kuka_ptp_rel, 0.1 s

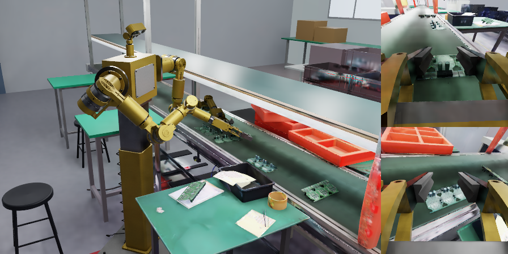R joints -47 95 46 -80 -18 68 35, 635 31 147, 86 27 -43, 38 -91 18, 46. L joints -84 -92 36 -100 107 -93 -94, 431 332 51, 56 -76 -34, -80 -60 1, 46. Camera 940 -1737 853, -32 88 -34, 94 34 0

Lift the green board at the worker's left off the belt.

R: PTP_REL {A1 0.22, A2 1.19, A3 -1.31, A4 -3.25, A5 -1.20, A6 4.63, A7 -1.44}
R: GRIP(47.4)
L: GRIP(47.2)
